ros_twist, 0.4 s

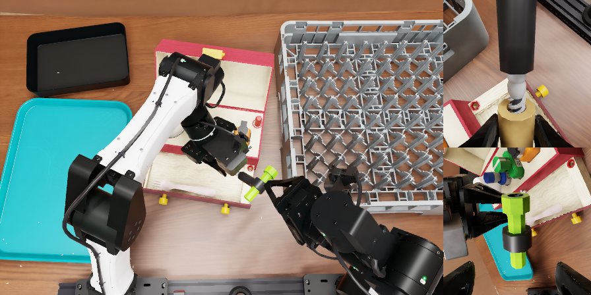R 163 -69 264, 55 53 -65, -46 -45 -76, 55. L 249 16 173, -45 -42 -79, -70 71 2, 22. Camera 32 36 907, 33 -1 -94, -2 -100 1

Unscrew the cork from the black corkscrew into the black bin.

right_twist: {linear: {x: 0.000, y: 0.000, z: 0.000}, angular: {x: 0.00, y: 0.00, z: 0.00}}
right_gripper: {position: 0.055}
left_twist: {linear: {x: 0.000, y: -0.001, z: -0.002}, angular: {x: 0.00, y: 0.00, z: 0.01}}
left_gripper: {position: 0.016}
